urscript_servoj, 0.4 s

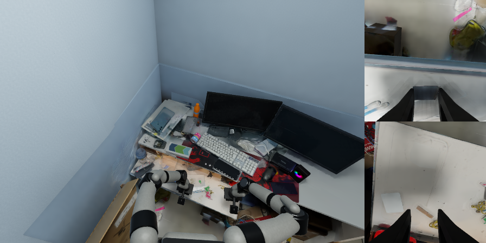R joints -62 63 -87 -96 -60 -39 -34, 326 -269 98, 0 -1 -100, 9 100 -1, 26. L joints -64 3 -107 -57 -46 -31 -31, 382 12 12, 1 0 -100, 23 97 0, 24. Camera -56 48 1259, 65 1 -76, 5 -100 3
servoj([-1.0826, 1.0966, -1.5247, -1.6689, -1.0402, -0.6816, -0.5959]) # right
rq_move(180) # right
servoj([-1.1163, 0.0494, -1.8691, -0.9970, -0.7990, -0.5367, -0.5427]) # left
rq_move(187) # left

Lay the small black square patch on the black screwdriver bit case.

rq_move(178) # right
servoj([-1.1155, 0.0494, -1.8678, -1.0014, -0.7922, -0.5441, -0.5454]) # left
rq_move(205) # left
